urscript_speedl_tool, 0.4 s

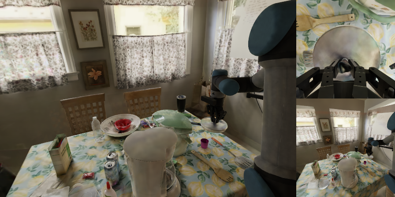R 376 475 813, 0 100 0, -40 0 92, 21. Camera 693, -2 36 93, 100 6 0

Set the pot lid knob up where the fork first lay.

speedl(in_tool([-0.011, -0.073, 0.226, 0.00, 0.00, 0.19]), a=5)
rq_move(255)
